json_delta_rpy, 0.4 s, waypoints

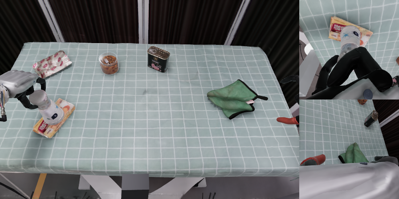R 345 -396 237, 42 64 -65, 88 -11 46, 97, tips -19 76 137, -25 158 143, -26 81 86, -46 82 82, -62 81 71. L 385 346 143, -2 -30 -95, 100 -9 0, 49, tips 8 93 123, 24 133 146, 27 81 88, 40 86 67, 56 85 55. Camera 20 -17 707, 56 0 -83, 3 -100 2

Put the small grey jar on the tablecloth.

{"left": {"position": {"x": -3.5, "y": -19.7, "z": 22.4}, "rotation": {"roll": 0.0, "pitch": 0.0, "yaw": 0.1}, "grip": 0.44}}
